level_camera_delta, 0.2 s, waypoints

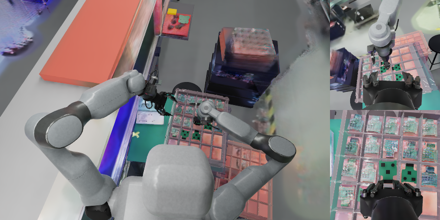R 232 1147 542, 1 98 22, 99 2 -11, 28. L 58 860 493, 65 76 3, -31 30 -90, 74. Camera 1244, 1 87 49, 100 -2 0

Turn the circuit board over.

R487426485542441518472 L517519500499500500500
